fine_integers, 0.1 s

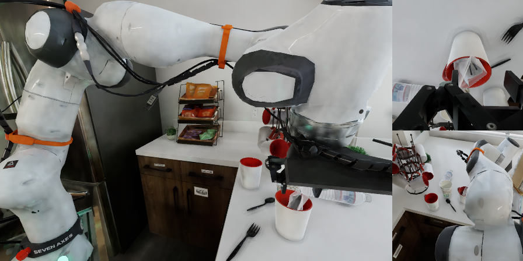R 497 -441 184, 32 19 -93, -58 81 -4, 61. Camera 130 -565 426, 56 79 -27, 81 -59 -5
49743,-44148,18415,-8573,26298,1139,6099

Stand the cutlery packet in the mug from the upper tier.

50594,-44114,16111,-8885,26080,759,6120
